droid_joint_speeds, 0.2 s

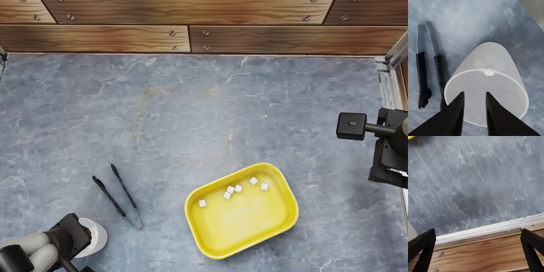R joints -74 66 -78 -97 11 35 -63, 423 -333 207, -1 0 -100, 96 -27 -1, 89. L joints -63 86 -100 -123 -45 0 -35, 260 259 98, 19 -6 -98, -65 74 -17, 22. Camera 254 -24 777, 33 4 -94, 4 -100 -3

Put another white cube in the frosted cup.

[0.00, 0.00, 0.00, 0.00, 0.00, 0.00, 0.00, 0.01, -0.28, 0.16, 0.02, -0.51, 0.37, 0.25, -0.37, 0.76]
